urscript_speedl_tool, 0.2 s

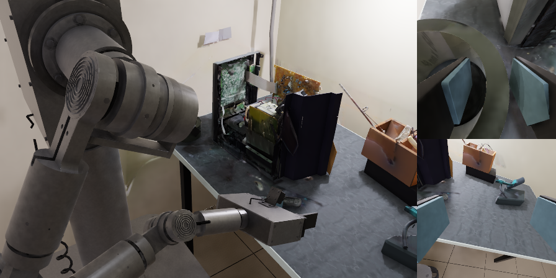R 178 556 569, 78 38 49, 60 -26 -75, 82. L -58 724 1172, 58 74 34, 51 0 -86, 37. Camera 768, 0 55 84, 100 0 0

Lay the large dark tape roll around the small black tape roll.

speedl(in_tool([0.000, 0.000, 0.000, 0.00, 0.00, 0.00]), a=5) # right
rq_move(0) # right
speedl(in_tool([0.000, 0.000, 0.000, 0.00, 0.00, 0.00]), a=5) # left
rq_move(142) # left
